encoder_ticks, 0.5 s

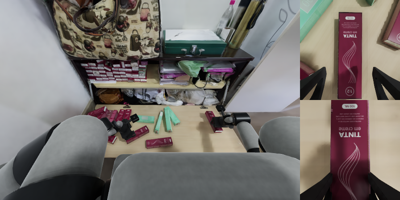R joints 13 33 15 -105 15 60 -19, 468 -398 68, 46 0 -89, 0 -100 0, 42. L joints 10 65 -21 -128 12 39 -31, 391 179 89, 24 -42 -87, -86 -52 2, 66. Torso joints 11. Base. Camera 65 61 719, 70 0 -72, 0 -100 0
2198,2425,2223,849,2224,2731,1835,42,2165,2789,1813,586,2181,2493,1694,66,11,0,0,2048

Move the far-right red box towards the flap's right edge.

2175,2447,2231,941,2222,2664,1792,36,2137,2688,1757,677,2094,2480,1671,66,11,0,0,2048
